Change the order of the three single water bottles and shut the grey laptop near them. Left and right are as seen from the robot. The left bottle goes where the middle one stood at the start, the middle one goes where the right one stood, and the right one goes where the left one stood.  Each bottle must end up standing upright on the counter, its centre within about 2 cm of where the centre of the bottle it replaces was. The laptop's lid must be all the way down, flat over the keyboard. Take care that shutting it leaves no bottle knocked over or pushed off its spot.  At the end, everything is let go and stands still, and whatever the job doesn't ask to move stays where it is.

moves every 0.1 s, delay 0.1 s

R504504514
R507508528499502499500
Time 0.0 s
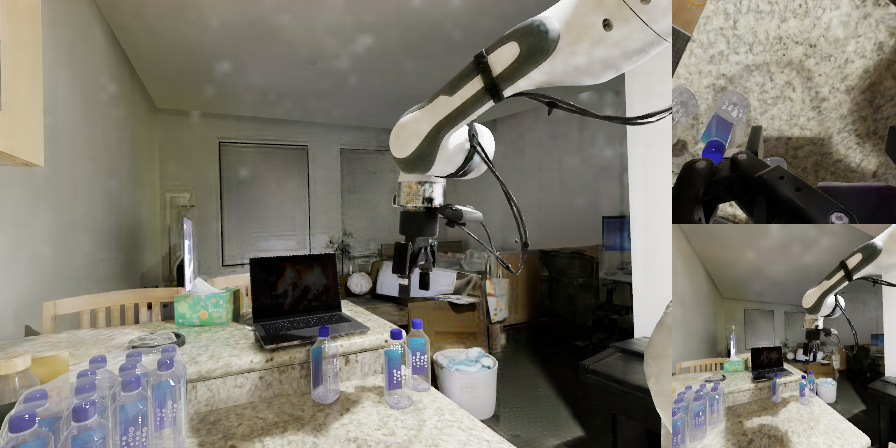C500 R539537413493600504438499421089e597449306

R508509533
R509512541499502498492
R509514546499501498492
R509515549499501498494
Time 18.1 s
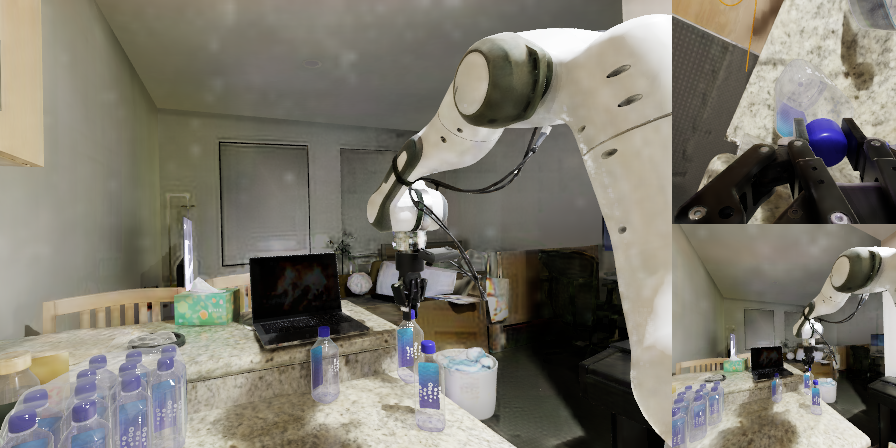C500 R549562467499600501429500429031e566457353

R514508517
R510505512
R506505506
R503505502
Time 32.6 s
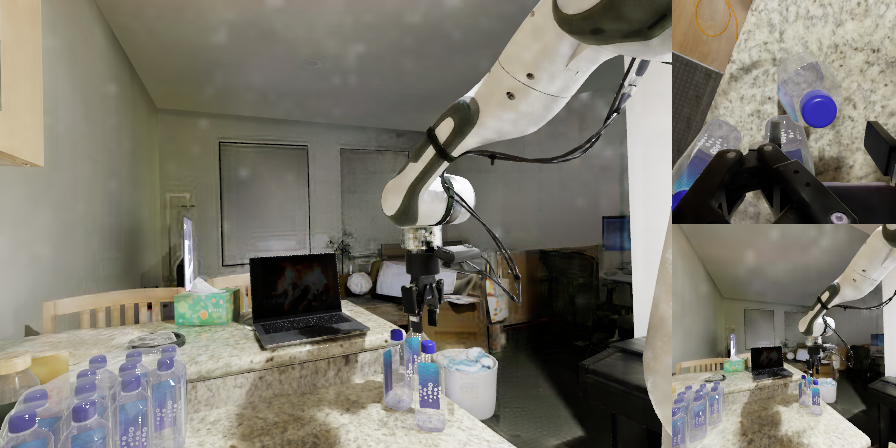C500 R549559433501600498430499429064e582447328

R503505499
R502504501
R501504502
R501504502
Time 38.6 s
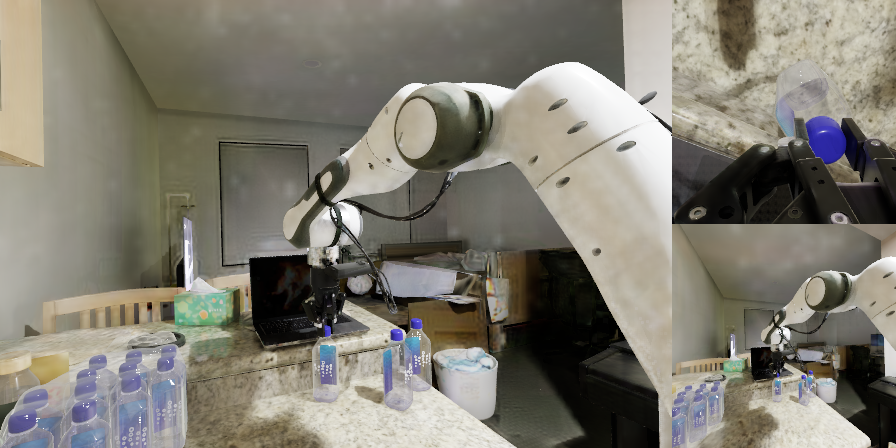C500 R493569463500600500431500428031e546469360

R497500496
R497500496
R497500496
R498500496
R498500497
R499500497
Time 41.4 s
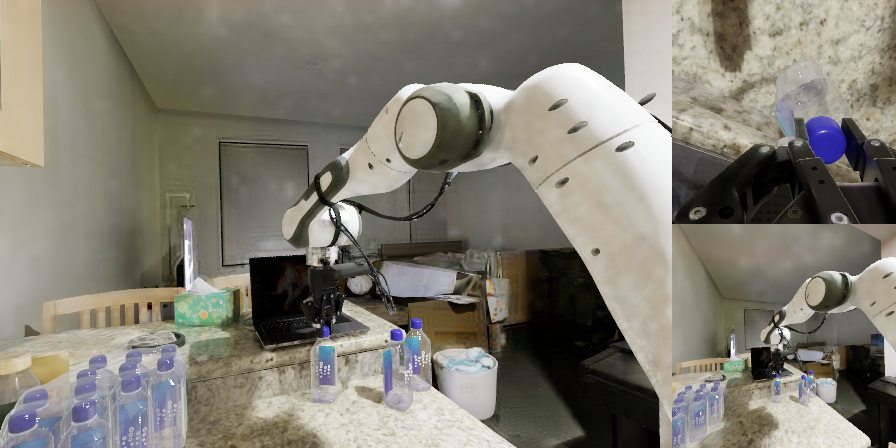C500 R493569462500600499430499429034e547469360

R499498501501500500526
R498479502501500500516
R497462502501500500507
R497443509502504504524
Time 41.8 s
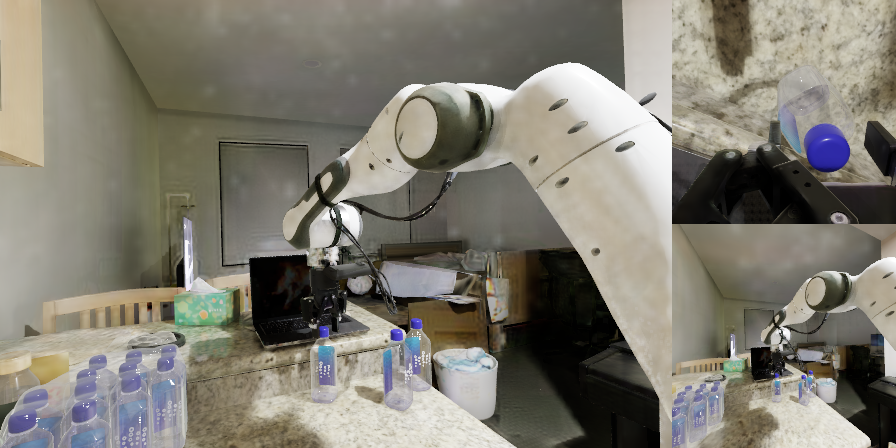C500 R493569461501600498429500429064e547468360

R496431518503508508525
R498438528504513512523
R498450534504516515514
R496466537503518518505
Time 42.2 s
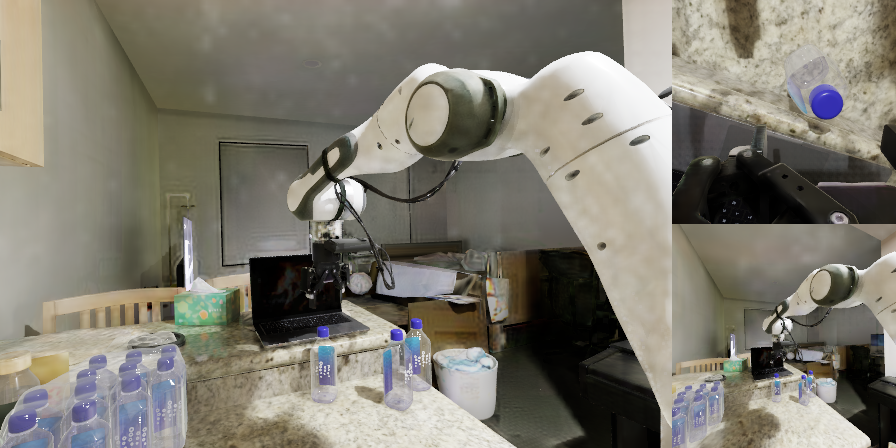C500 R494551466495600503424498435086e550465359

R494477539503519519500
R491481542504520519500
R490482543505521519500
R489481545506521519500
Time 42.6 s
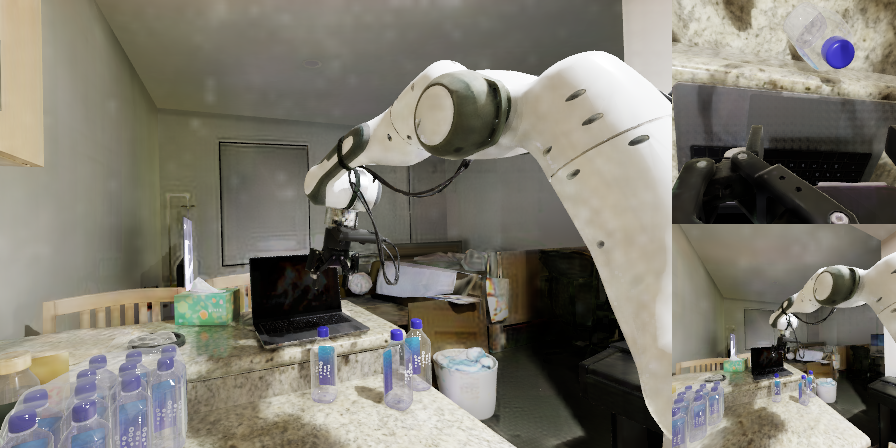C500 R496544476480598508414486451088e554465360

R489481546506520520500
R490481547506520520500
R491481548506520519500
R491481548505521519500
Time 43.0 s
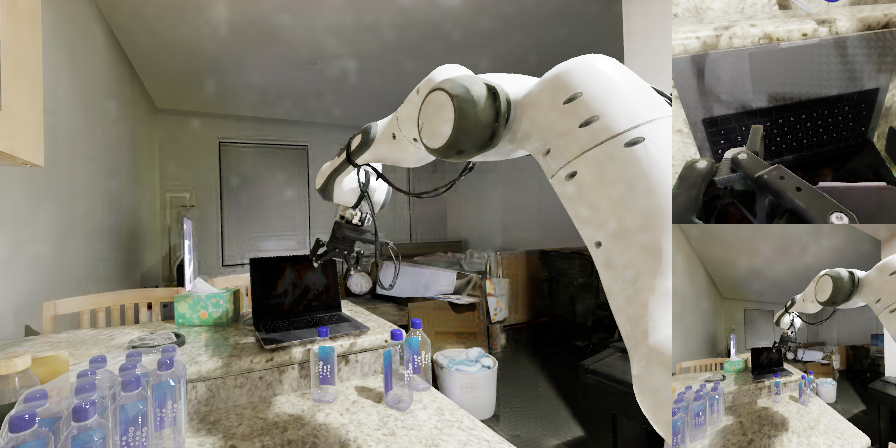C500 R496539487466592519409473469088e556465362

R491480548505521519500
R491480548506521519500
R491480549506520519500
R491480548506520519500
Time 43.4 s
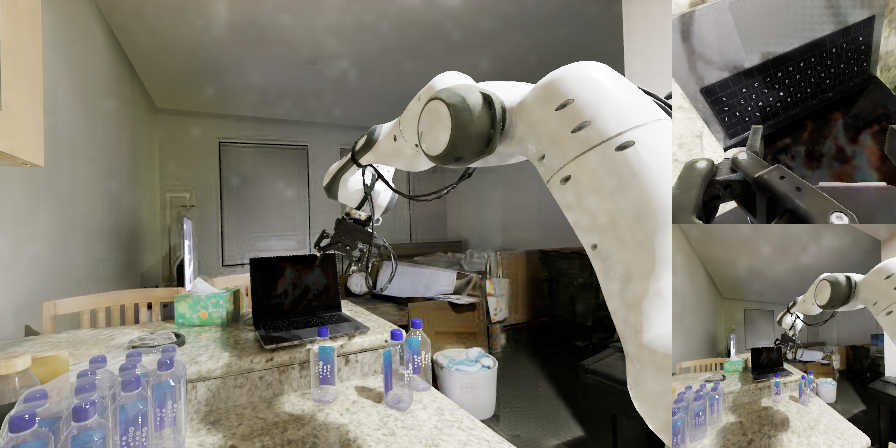C500 R496533499457585531410459487088e556467364

R492480549506520519500
R493480549506520519500
R493479549506521519500
R493479549506521519500
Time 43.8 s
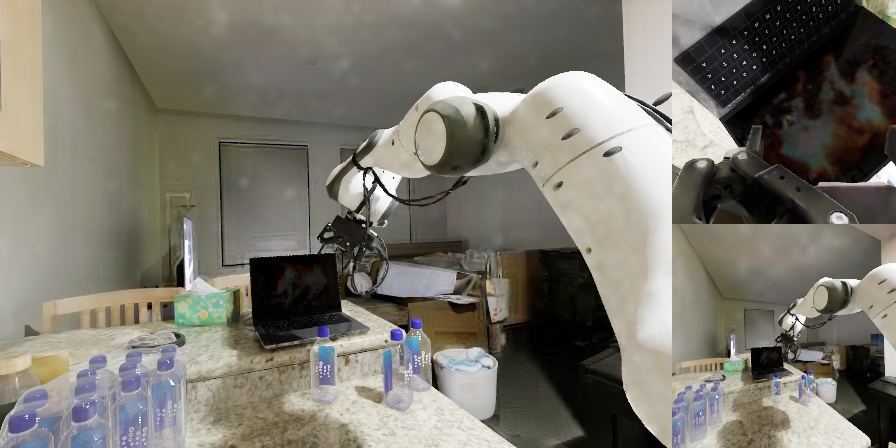C500 R496528511451575545417444503088e556469367

R493479549506521519500
R494480549506520519500
R495480549506520519500
R495480550507520519500
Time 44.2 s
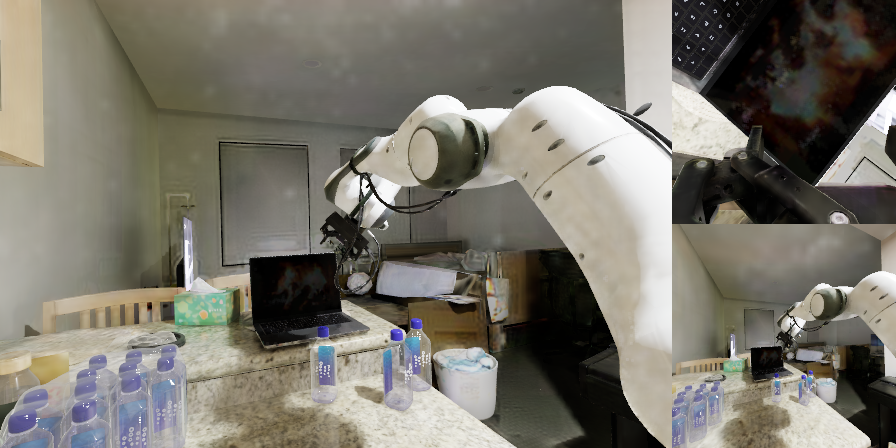C500 R497522522450564559430431517088e554474371

R495480550507520519500
R494480549507521519500
R495480549507521519500
R494486537506514514500
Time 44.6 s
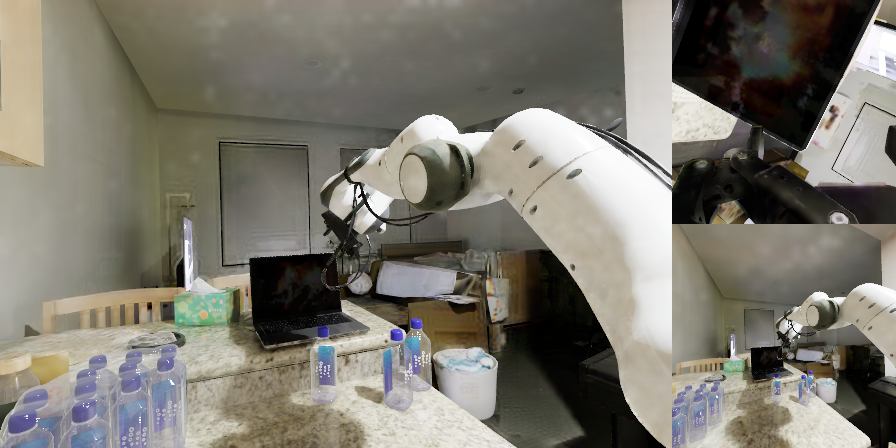C500 R498517534454553572447419526088e552481376

R493487534506513513500
R492487531506512512500
R492485530506512512500
R490489523505509508500
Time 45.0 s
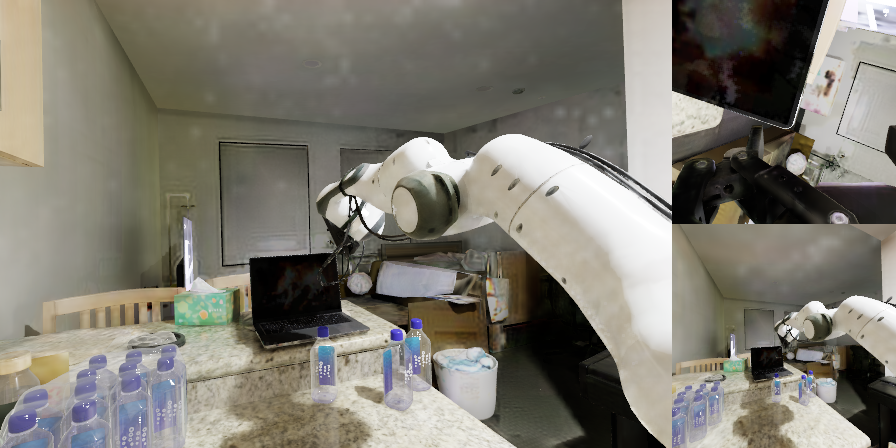C500 R499514543459545579463413531088e549490381

R488491519505507506500
R487492516505506505500
R487492514505505504500
R487493513505505504500
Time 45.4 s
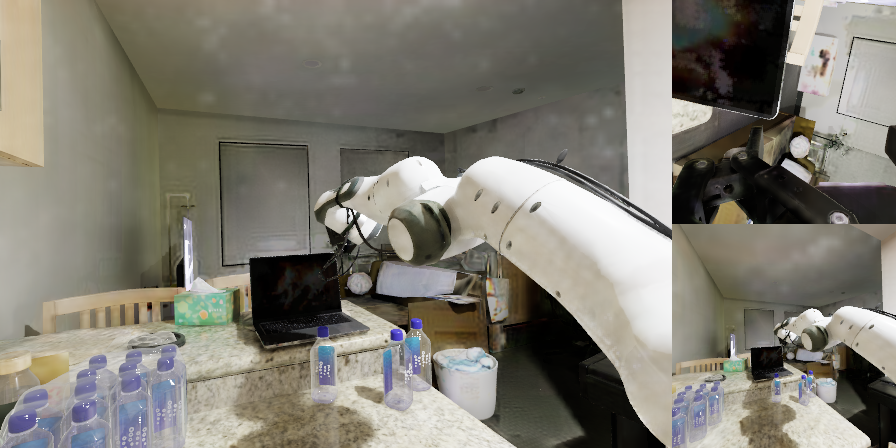C500 R500511548463541584472410532088e548499385

R487494511505504503500
R486495510504504503500
R485495509504503503500
R484498506503501502500
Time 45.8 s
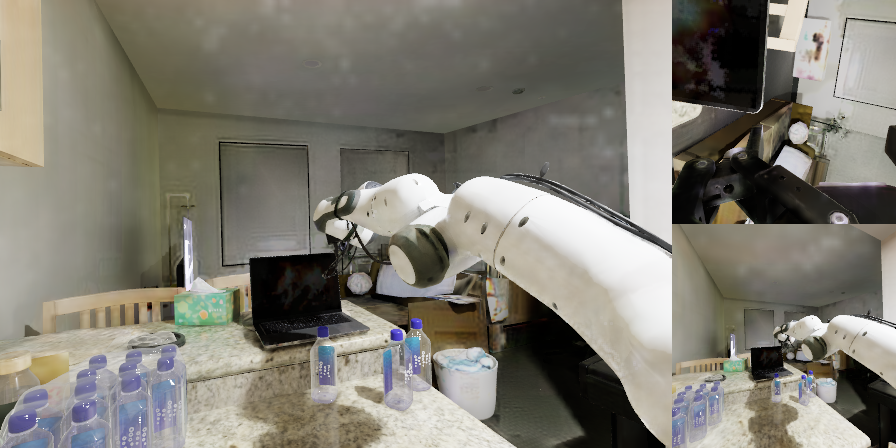C500 R501509552468538587478408532088e549507388

R483501502503499501500
R482503499503498500500
R481502496502497499500
R480501495501497499500
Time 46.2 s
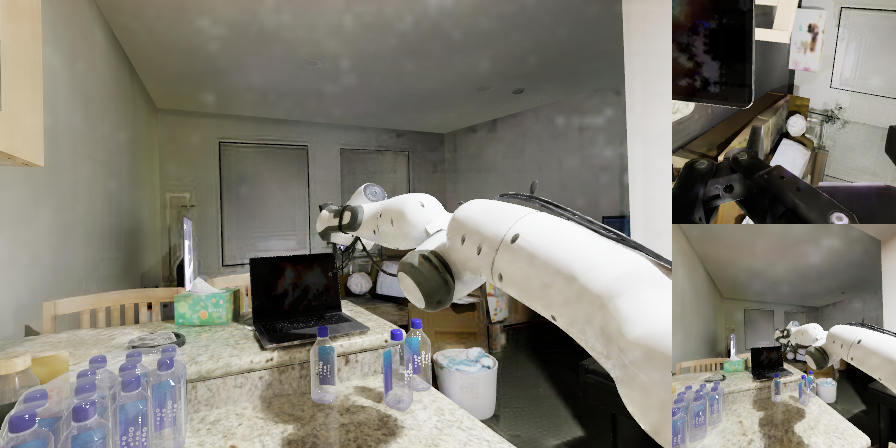C500 R502509555470535588481407531088e552515391

R481501494501497499500
R484499495
R489499497
R495498498
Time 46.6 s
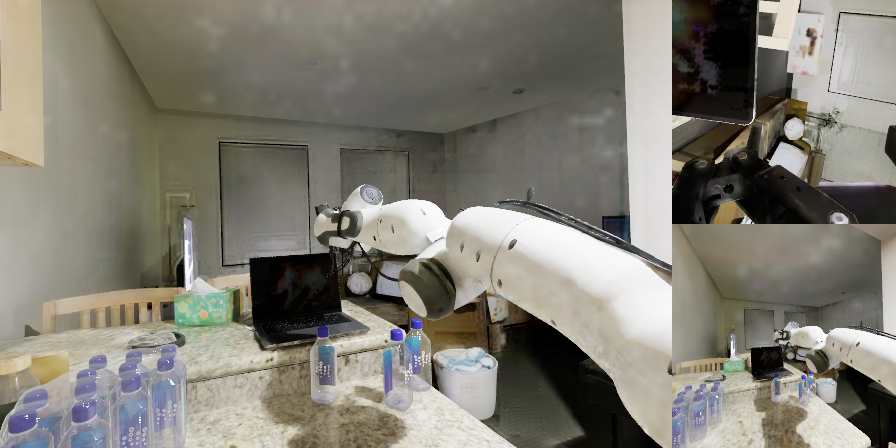C500 R498509554468535588480407530088e553518392

R499498500
R501498501
R501499501
R501500500
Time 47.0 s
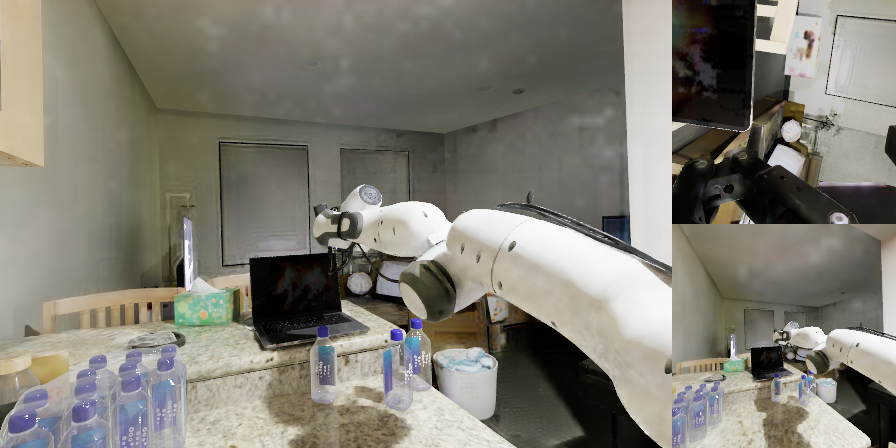C500 R497509553467534588479406529088e553520392

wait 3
R499513500498500500500
R499526501497500499500
R499540502495500498500
R498549502495500498500
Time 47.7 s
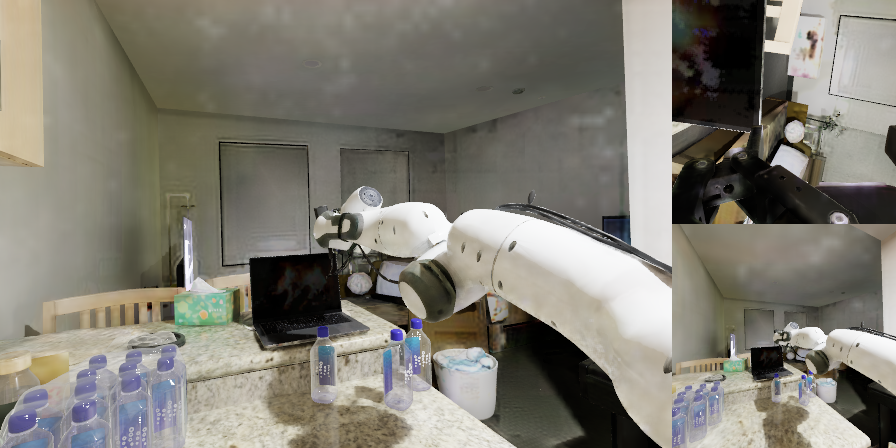C500 R497512554468536587480407531088e553520392

R498538501496500498500
R499536501497500498500
R500534501497500498500
R501532501497500498500
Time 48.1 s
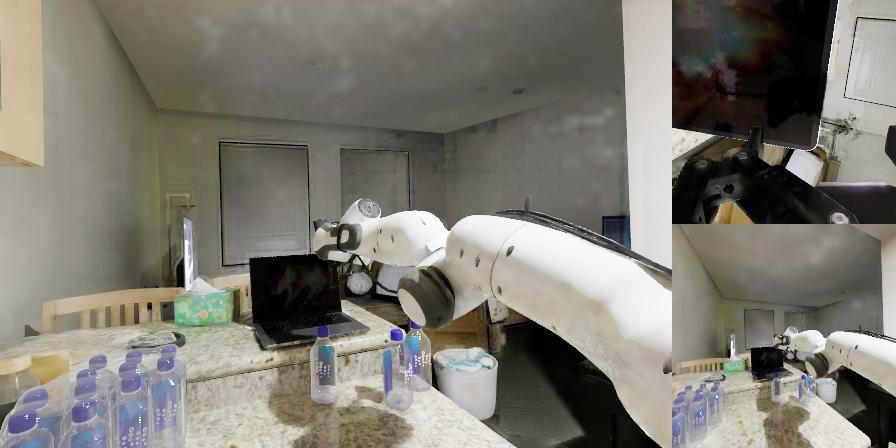C500 R496524554468541585478409535088e552523392

R502531501498500498500e497503499
R503528501498500498500e497502499
R504526501498501499500
R504523501
